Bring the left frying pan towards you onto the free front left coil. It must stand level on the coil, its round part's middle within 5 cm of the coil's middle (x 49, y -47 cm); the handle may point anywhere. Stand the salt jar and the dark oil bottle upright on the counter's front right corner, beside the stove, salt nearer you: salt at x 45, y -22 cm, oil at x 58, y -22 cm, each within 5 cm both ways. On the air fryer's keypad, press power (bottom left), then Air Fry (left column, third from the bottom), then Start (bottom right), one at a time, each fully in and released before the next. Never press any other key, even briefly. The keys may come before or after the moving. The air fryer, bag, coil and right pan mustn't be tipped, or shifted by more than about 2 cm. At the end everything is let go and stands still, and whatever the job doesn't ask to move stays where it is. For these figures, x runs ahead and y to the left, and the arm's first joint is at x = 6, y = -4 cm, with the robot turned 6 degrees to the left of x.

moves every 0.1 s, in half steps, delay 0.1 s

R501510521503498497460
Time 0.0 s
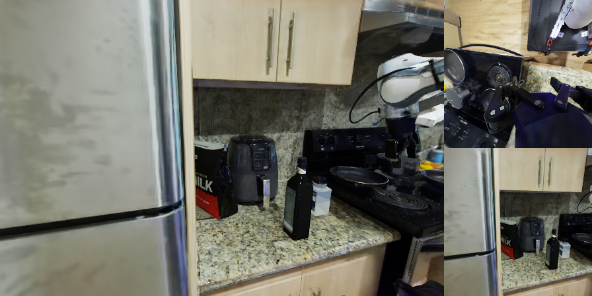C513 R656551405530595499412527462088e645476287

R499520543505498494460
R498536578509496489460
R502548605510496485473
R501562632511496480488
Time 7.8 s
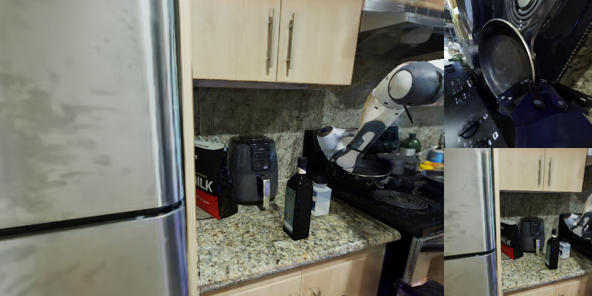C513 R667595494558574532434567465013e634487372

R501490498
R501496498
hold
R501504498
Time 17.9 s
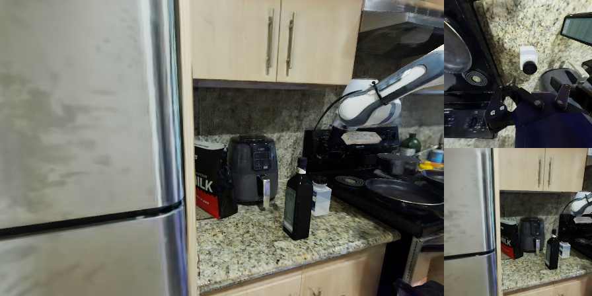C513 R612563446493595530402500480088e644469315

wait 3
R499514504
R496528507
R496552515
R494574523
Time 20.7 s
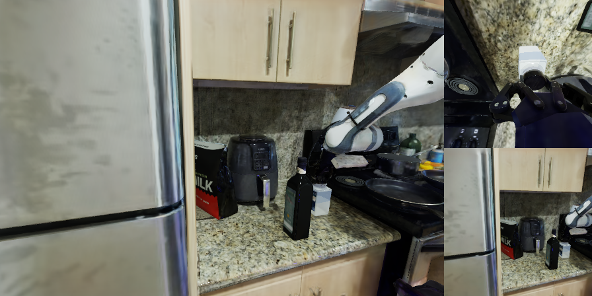C513 R610587453493595530402500479056e636469334

R501494498498500499460
R501494498498500499460
R501494498
R501494498
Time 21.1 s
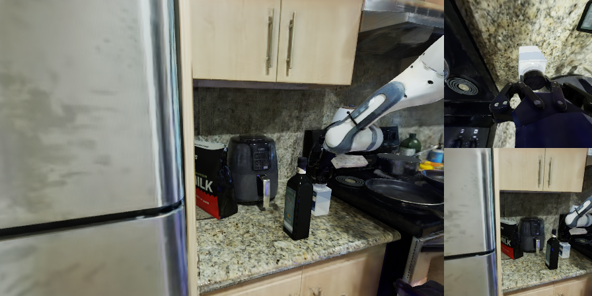C513 R610587453493595530402500479056e636469334

R500494500
R500494500
R500496500
R499496502
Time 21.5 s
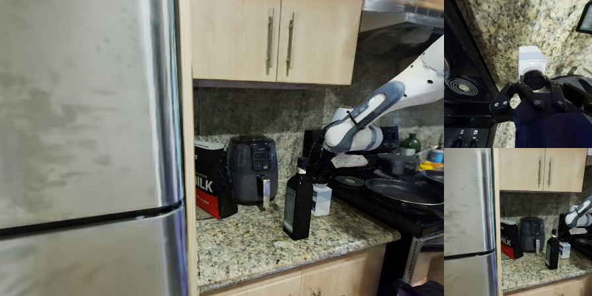C513 R610587453494596529402500479056e636469334

R499486502
R499478502
R500462500
R501450498
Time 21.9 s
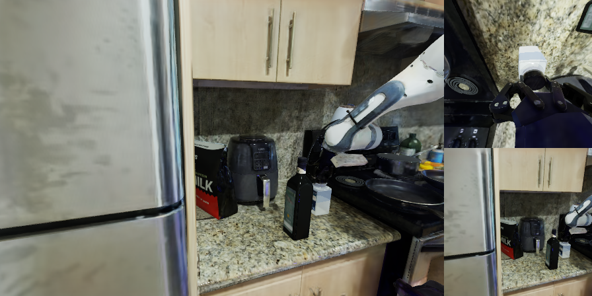C513 R610586453494596529402500479056e636469334

R501446496
R501446493
R500460490
R502474488
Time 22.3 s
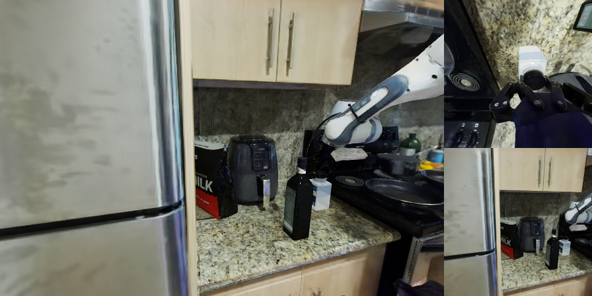C513 R610580454494596529402501478056e637469332

R502484488
R503490490
R502492491
R502492491
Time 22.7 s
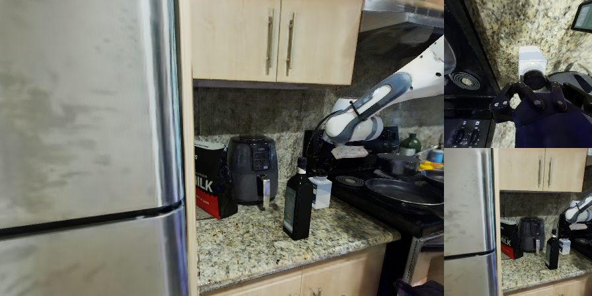C513 R610579454494596529402500478056e637469330

R502492491
R504494493
R505496491
R504500493
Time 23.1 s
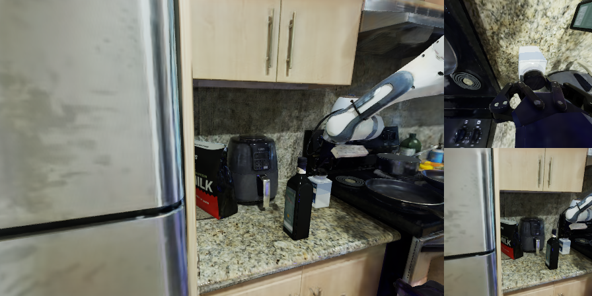C513 R610578454494595529402500479056e638469330

R502502494
R500504497
hold
hold
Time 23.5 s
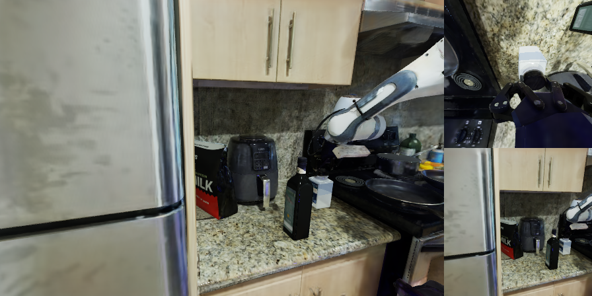C513 R610578453494595529402500479056e638469328

R499500504
R499500504
R499500504
R499500504
R499500504
R499500504
R514500496503504500490
R531500487503506500490
R555502470502508501490
R575500453502510501490
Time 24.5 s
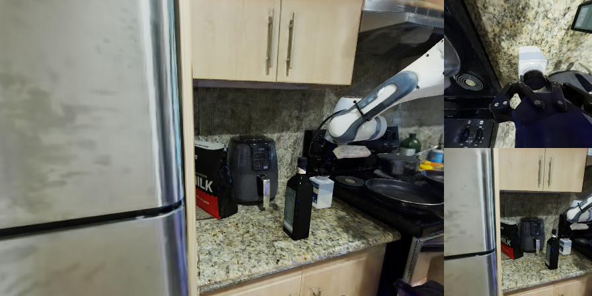C513 R612578452495595530402501481056e639469328

R564498454502508501490
R566496448502510501490
R567494446500510503490
R567496446500510503490
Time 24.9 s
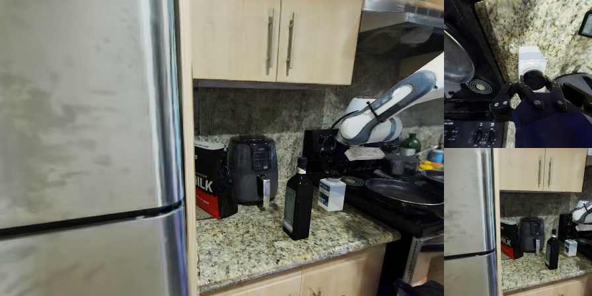C513 R622578447497595530401501486056e642468322

R575498443500512503490
R579498441500512503490
R574498441500512503490
R575496440500512503490
